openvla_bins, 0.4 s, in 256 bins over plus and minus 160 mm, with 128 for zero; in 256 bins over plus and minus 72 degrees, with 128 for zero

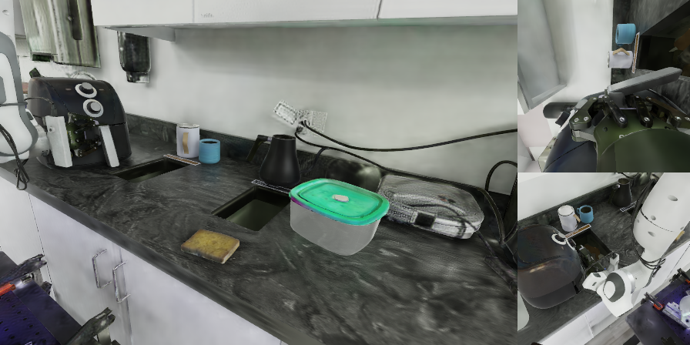R -515 -135 847, 52 -26 82, -8 93 35, 44. Camera 336, 8 -93 -35

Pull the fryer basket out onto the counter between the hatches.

141 132 120 128 128 128 12
